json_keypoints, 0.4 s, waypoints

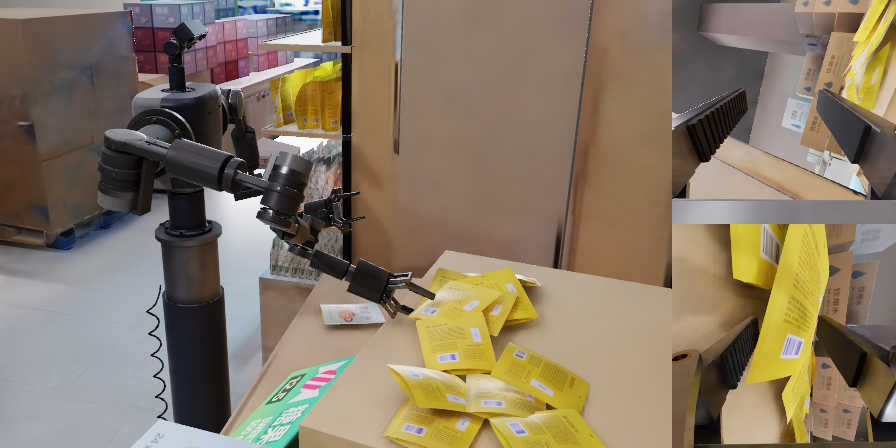R 669 -270 234, 94 -14 -32, 31 -13 94, 55. L 474 129 349, 82 -45 37, 25 -30 -92, 65. Camera 615 -1772 988, -10 93 -34, 99 11 0
{"right": {"points": [556.8, -253.7, 273.1, 657.6, -265.4, 198.8, 680.7, -275.0, 269.8]}, "left": {"points": [376.3, 183.0, 304.8, 484.9, 116.8, 309.9, 463.6, 142.0, 387.9]}}

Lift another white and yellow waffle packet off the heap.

{"right": {"points": [551.5, -251.8, 270.2, 660.9, -266.3, 214.0, 673.5, -272.6, 273.1]}, "left": {"points": [376.5, 183.0, 305.0, 485.2, 116.7, 309.5, 463.7, 142.1, 388.4]}}
